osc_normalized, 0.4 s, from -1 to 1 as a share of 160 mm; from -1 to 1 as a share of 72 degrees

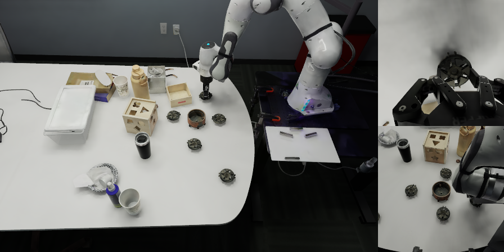R 483 -183 44, -1 -2 -100, 0 100 -2, 58. Camera 533 977 1140, 3 -64 -77, -100 -4 0

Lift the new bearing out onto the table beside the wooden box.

[-0.001, 0.001, -0.046, 0.003, -0.002, -0.003, -0.75]
